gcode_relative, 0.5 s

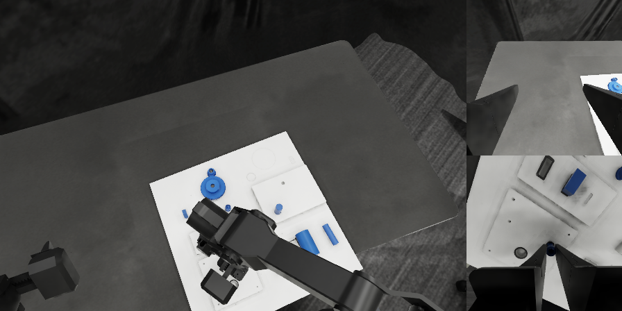R 264 -72 43, 1 5 -100, 56 -83 -3, 9. L 353 248 281, 75 -1 -66, -2 -100 0, 86. Camera 169 -34 789, 40 -14 -90, -36 -93 -1

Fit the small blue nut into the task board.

T1 G91 G1 X-3.5 Y-2.2 Z-6.5 A4.3 B-6.0 C-0.4 S0.0
